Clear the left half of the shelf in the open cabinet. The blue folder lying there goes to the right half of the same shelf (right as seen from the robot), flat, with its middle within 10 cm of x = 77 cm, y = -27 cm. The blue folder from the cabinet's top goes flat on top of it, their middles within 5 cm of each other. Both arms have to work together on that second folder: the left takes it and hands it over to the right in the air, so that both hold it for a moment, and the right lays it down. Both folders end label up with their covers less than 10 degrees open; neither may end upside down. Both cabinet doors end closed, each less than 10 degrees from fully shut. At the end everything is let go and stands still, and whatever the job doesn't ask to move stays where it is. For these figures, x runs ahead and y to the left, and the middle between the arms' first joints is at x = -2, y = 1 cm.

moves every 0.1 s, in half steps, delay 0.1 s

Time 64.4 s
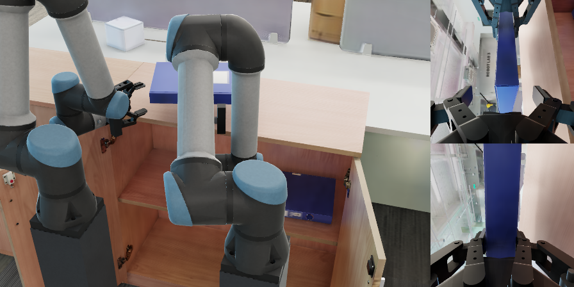C534 R485710630499500600500600500035 L443708622576500565500600500085

L487484489
L493494495
hold
hold
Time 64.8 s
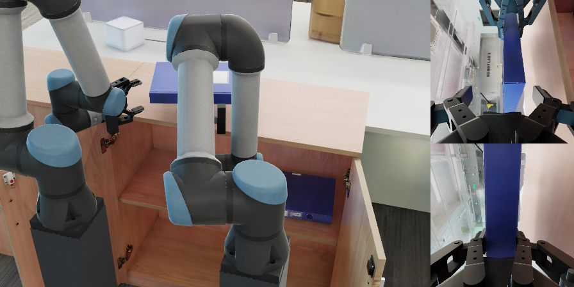C534 R485710630499500600500600500035 L441706620576500565500600500085

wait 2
L496504500
L489508507498496504500
L478516516497494508500
L466524526495490515500
L453530531494490519500
L441536534492488521500
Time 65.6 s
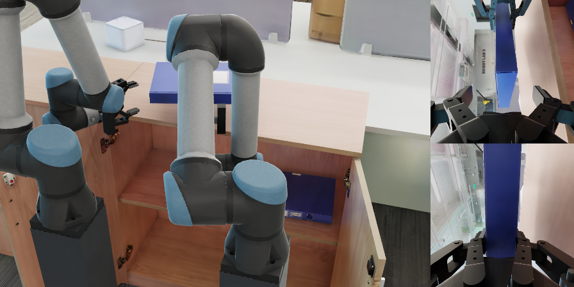C534 R485710630499500600500600500035 L435710624572508569492600496085

L429538537488488523500
L419540536487486526500
L411538531485486528500
L402538524483488526500
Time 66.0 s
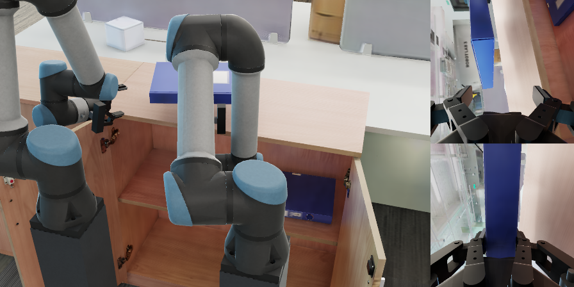C534 R485710630499500600500600500035 L423716629565523573479597488085

L395534517480488524500
L388528509478490524500
L388520501478490522500
L387514493476492519500
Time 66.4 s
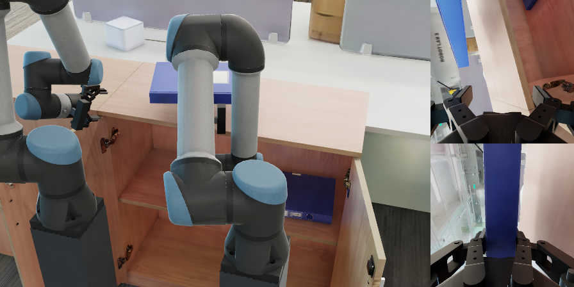C534 R485710630499500600500600500035 L401722632553544573464589472085

L390506483477492514500
L393500477477494512500
L401492472479496510500
L406488469479496506500
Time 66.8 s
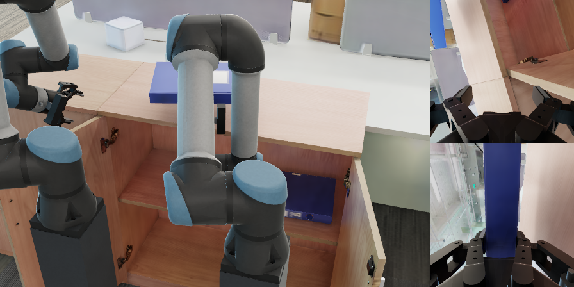C534 R485710630499500600500600500035 L383723629546557568459582460085

L414482467480496504500
L424480466482496502500
L434478467486498501500
L445478469488498499500
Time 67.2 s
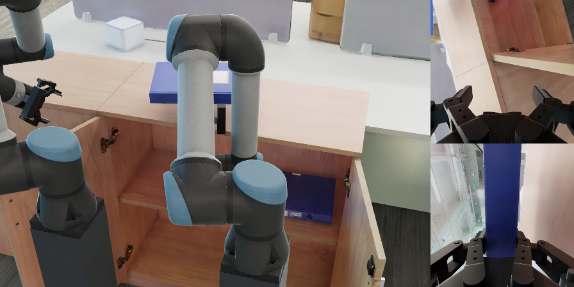C534 R485710630499500600500600500035 L368719622543566561458575449085

L455480476492498499500
L468486483494500499500
L481492490
L492498497
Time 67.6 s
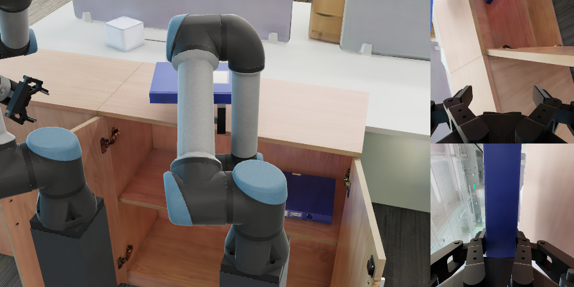C534 R485710630499500600500600500035 L360716618543569558458572444085

hold
hold
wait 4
R493494495498500500490
R475480476490500505490
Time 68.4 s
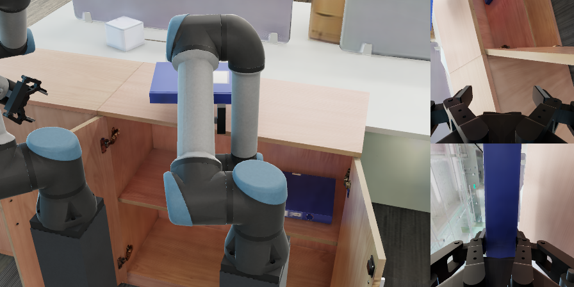C534 R485710630499500600500600500035 L360716618543569558458572445085

R450462447481500512490
R431448411472502517490
R423442373466504518490
R429444336463504516490
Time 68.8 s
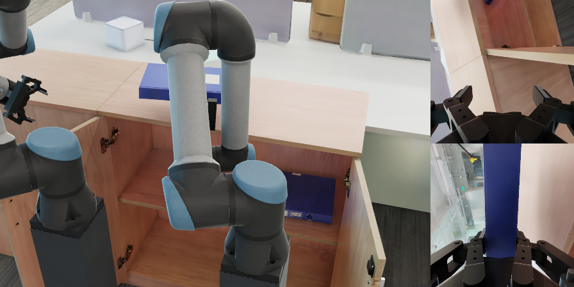C534 R475701615500516599491598484035 L360716618543569558458572445085

R448454308465506512490
R473468296466506505490
R498480299470508501490
R516490321476506496490
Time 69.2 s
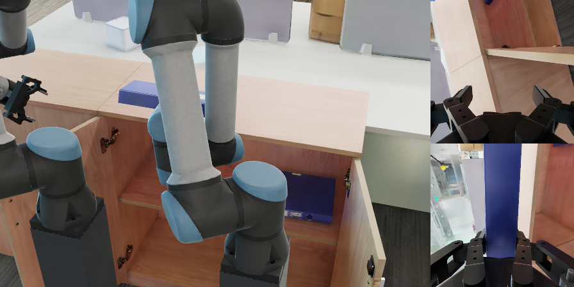C534 R469695584502535594485593466035 L360716618543569558458572445085

R526498359483506496490
R521502411490502497490
R510502461
R501502490
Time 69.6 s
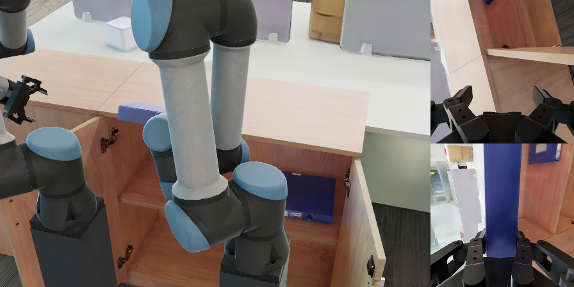C534 R473694560506544590485589457035 L360716618543569558458572445085

R498502498
R498504498
R498504500
R498504500
hold
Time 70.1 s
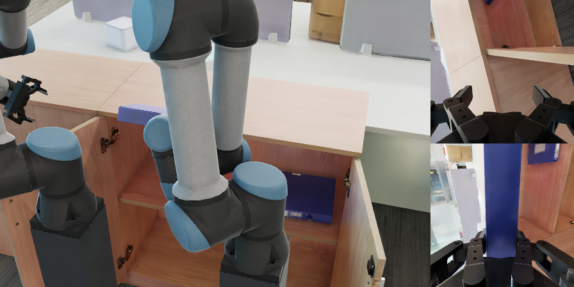C534 R473694560505544589485589457035 L360716618543569558458572445085

R503512506498502498490
R516542520492506497490
R538586538481514496490
R561626550472520497490
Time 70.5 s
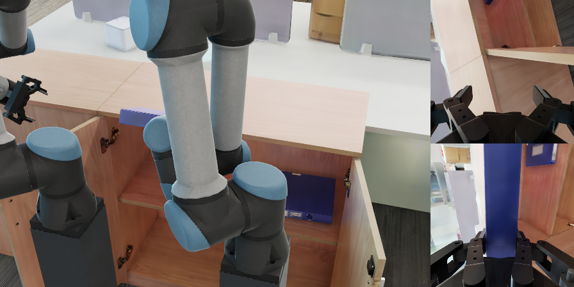C534 R474699562508547588485588454035 L360716618543569558458572445085

R579654548466526499490
R592666537462528502490
R595666520462528506490
R589650503467526507490
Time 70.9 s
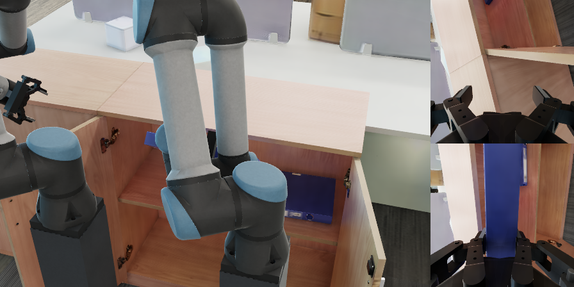C534 R489726569521565573477576439035 L360716618543569558458572445085

R571620491475522507490
R545576489484516504490
R520534496492506503490
R504510502
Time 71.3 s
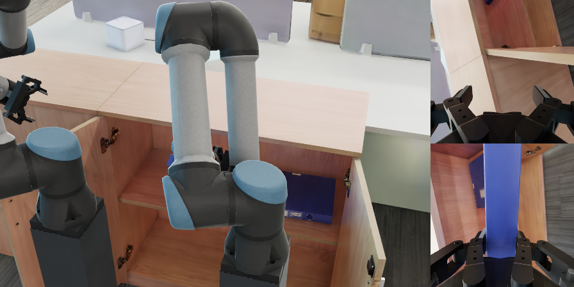C534 R500746568527576559466565432035 L360716618543569558458572445085

R502502502
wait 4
R501504506
R503514528504502502490
R506530560509500505490
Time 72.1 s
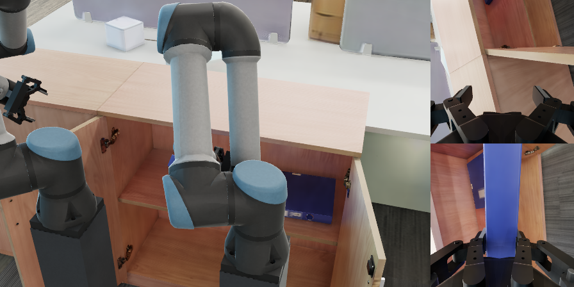C534 R501747570526576560466565432035 L360716618543569558458572445085

R514546593515500509490
R524558618519498510490
R540570635523500510490
R557580643527498507490
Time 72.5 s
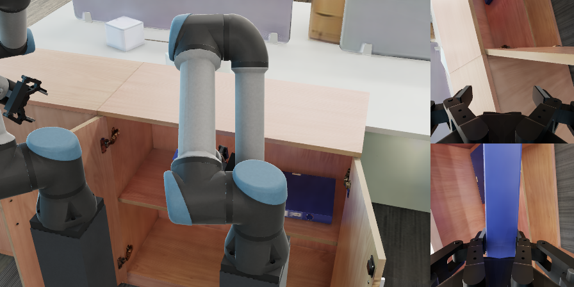C534 R505757590522570568462570440035 L360716618543569558458572445085

R573590643531498505490
R588596636534496503490
R605600622536496498490
R617600601538494494490
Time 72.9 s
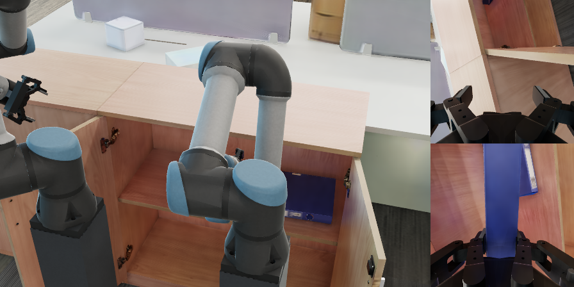C534 R520774616519554582461581456035 L360716618543569558458572445085

R622600576539494488490
R620598548539494484490
R613596521536496478490
R602592498534496476490
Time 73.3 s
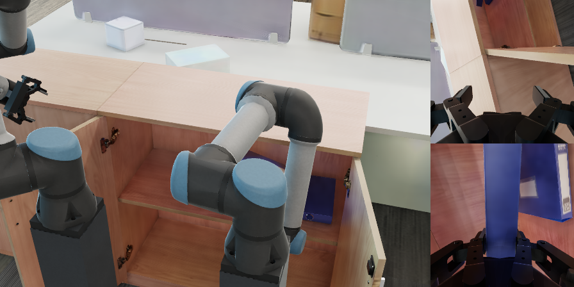C534 R542792627519530593471593476035 L360716618543569558458572445085

R590588479529498473490
R573580464525498473490
R556572456521498472490
R540562454517498474490
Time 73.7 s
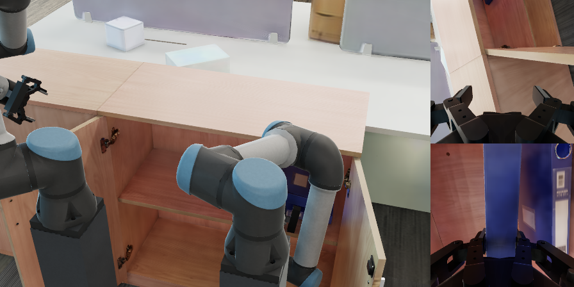C534 R557807622521510597488599493035 L360716618543569558458572445085

R528550459514498478490
R517536468511500485490
R510522479507500491490
R503510490
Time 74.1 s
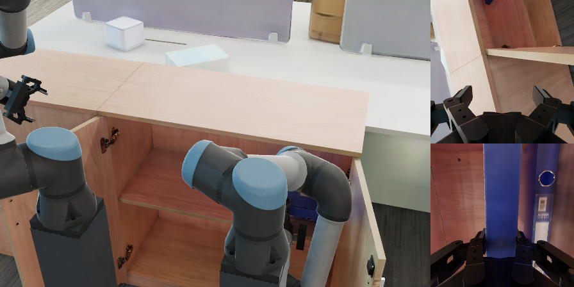C534 R561814616521501598499600500035 L360716618543569558458572445085

R502502498
hold
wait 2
R500508502
R500514504
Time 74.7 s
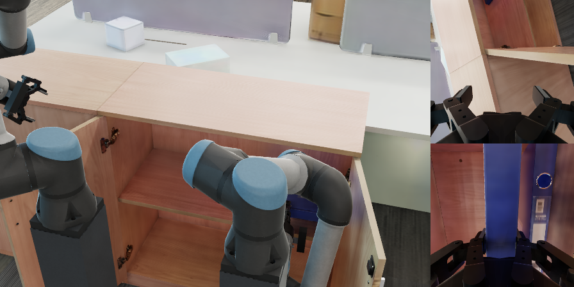C534 R561815615522499598500600501035 L360716618543569558458572445085

R500516504
R498514504
R498514502
R498514502
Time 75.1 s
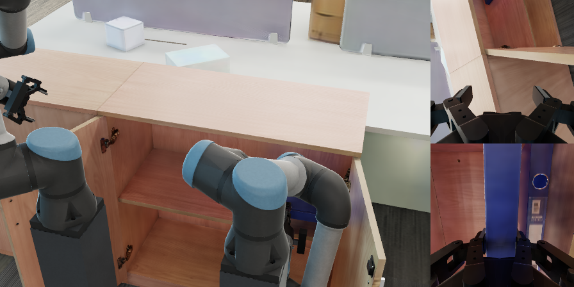C534 R561818616522499598500600501035 L360716618543569558458572445085

R498514502
R498512502
R498510502
R498510502
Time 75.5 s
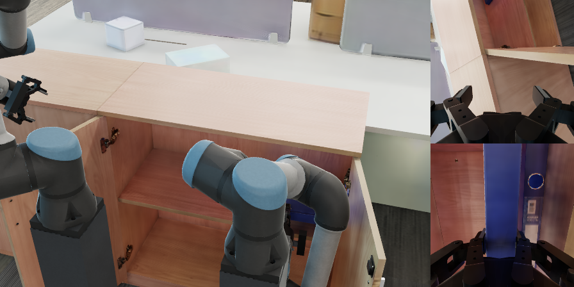C534 R562819616522499598500600501035 L360716618543569558458572445085

R498510502
R498508500
R498506500
R498506500
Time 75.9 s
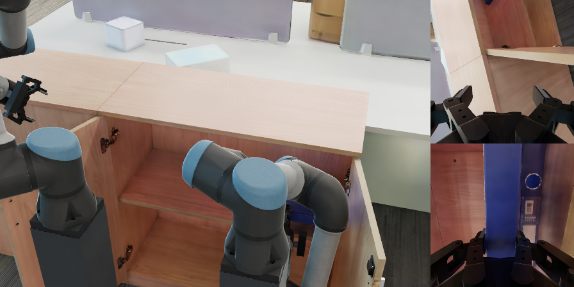C534 R562821616522499598500600501035 L360716618543569558458572445085

R498508500
R498508500
R498508500
R498506500
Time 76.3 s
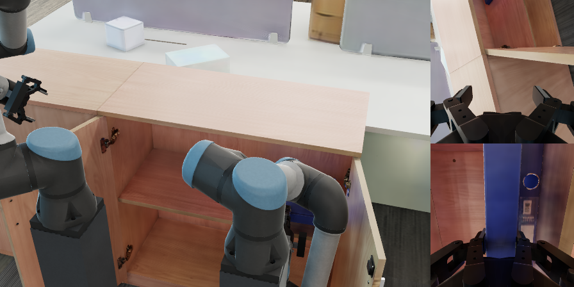C534 R562822616522499598500600501035 L360716618543569558458572445085

R498506500
R498506500
R498508500
R498508500
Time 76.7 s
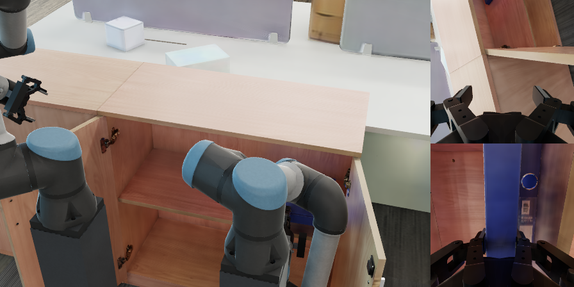C534 R562822617522499598500600501035 L360716618543569558458572445085

R498508500
R496506500
R496504500
hold
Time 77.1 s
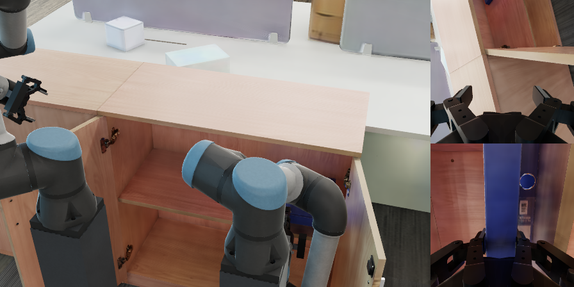C534 R562823617522499598500600501035 L360716618543569558458572445085

hold
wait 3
R500500500500500500531
R500500500500500498531
R500500500500500498531
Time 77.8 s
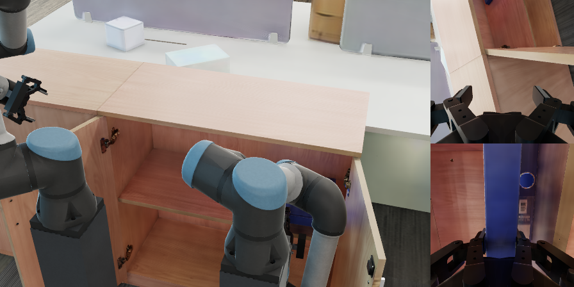C534 R561823617522499598500600501038 L360716618543569558458572445085

R500500500500500500524
R500500500500500500511
hold
hold
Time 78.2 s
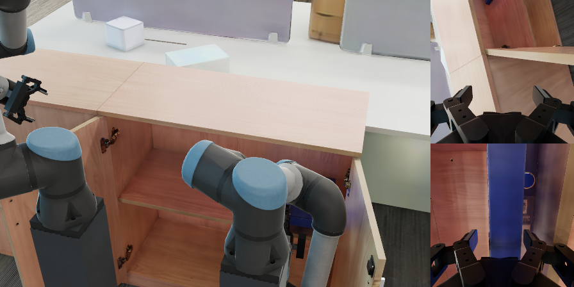C534 R561823617522499598500600501066 L360716618543569558458572445085

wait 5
R500500496
R499500494500502500500
R496500482500508502500 L500512502496506502460
R495500474500512502500 L498524502494514505460
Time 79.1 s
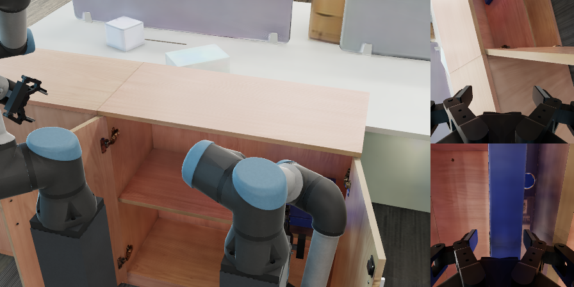C534 R561823616523499597500600501066 L360716618543570557458572444083

R493500467500514500500 L498532504493520507460
R493500469498512500500 L499532506495520507460
R494500477498508500500 L500522504496512504460
R496498480500508500500 L500520504496512504460
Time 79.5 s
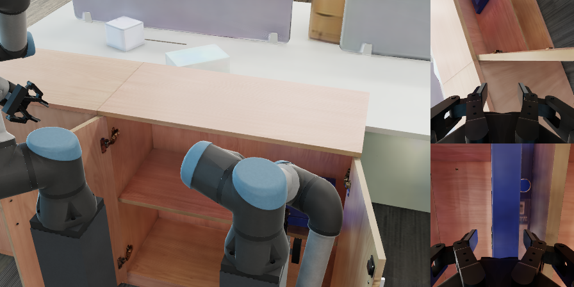C534 R560823610531500595500600500066 L360722619547574549449568447033

R496496480502510500500 L500520504496512504467
R496488482500508500500 L501526506495518507483
R497480490 L500528504495516507500
R500470500 L499530506495518507500
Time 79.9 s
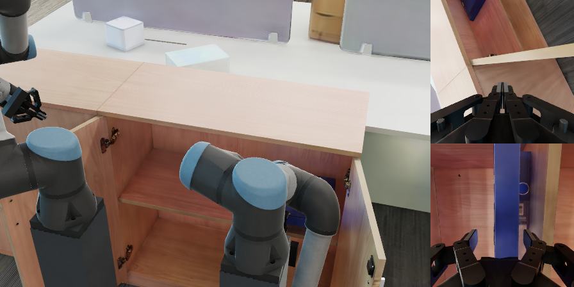C534 R559822607535500594500600500066 L360726619548576543442564450001

R502466504 L499532506494516505500
R502464504 L499532506494518505500
R502470504 L500524504496514504499
R503476510 L500522502496512504499
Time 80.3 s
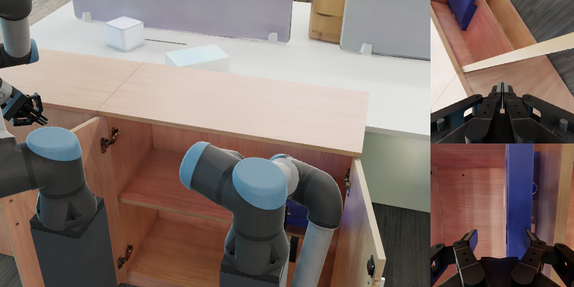C534 R559816607535500594500600500066 L359732620550579535435561455001

R506480518 L500522502496510504499
R509484525 L500530502496508504499
R511490531 L500532504498506502499
R512494535 L500534502500504502499
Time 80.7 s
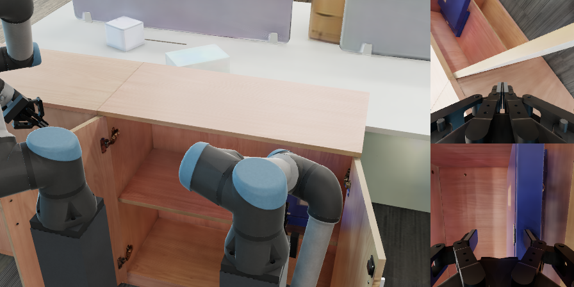C534 R560815610535500594500600500066 L360736620550581531432559457001

R510496537 L500534502500506502499
R510494535 L500532502
R510494535 L500534502498506502499
R512494537 L500534502
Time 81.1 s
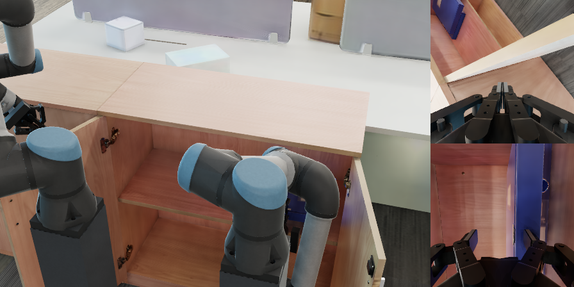C534 R561815616535500594500600500066 L360742620550581530430558459001

R511494531 L500528502
R511494531 L500526502
R511494531 L500528502
R510494537 L500534502
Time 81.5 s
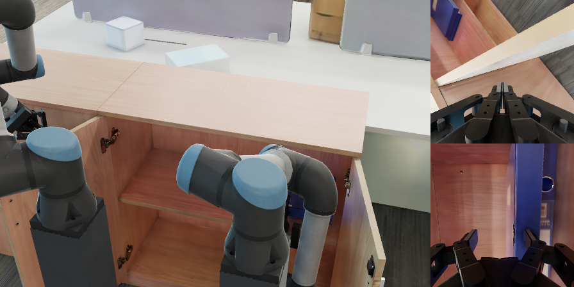C534 R563815621535501594500600500066 L360748620550582529429558459001

R509494527 L500524502
R509494529 L500512502
R509494529
R509492533
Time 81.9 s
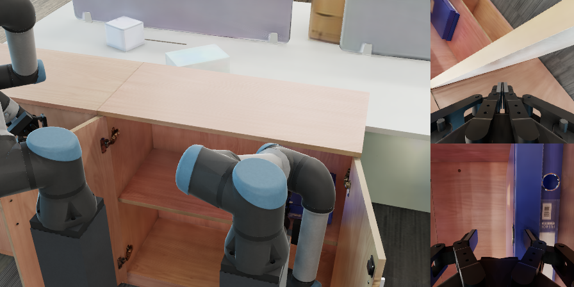C534 R563815625535501594500600500066 L360751620550582529429558459001

R508492523
R505492506
R501492490
R499492488
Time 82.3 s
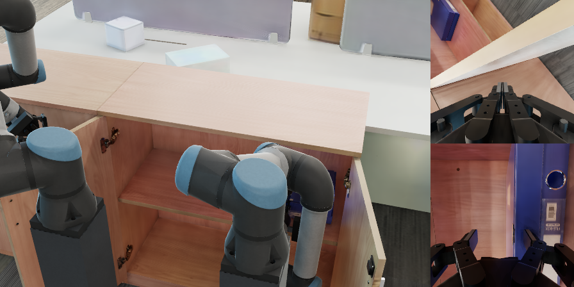C534 R564815627535500594500600500066 L360751621550582529429558459001

R501490490
R501488492
R503486490
R503488494
